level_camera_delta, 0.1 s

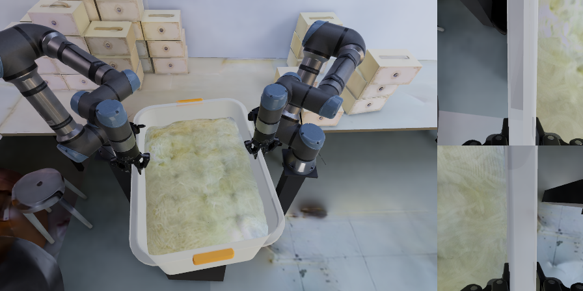R 180 813 606, -1 100 0, 99 1 17, 27. L -290 814 522, 0 100 0, 98 0 18, 27. Camera 1057, 2 78 63, 100 -2 0

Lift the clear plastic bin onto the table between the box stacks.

R502477502500500499473 L501476506500501500473
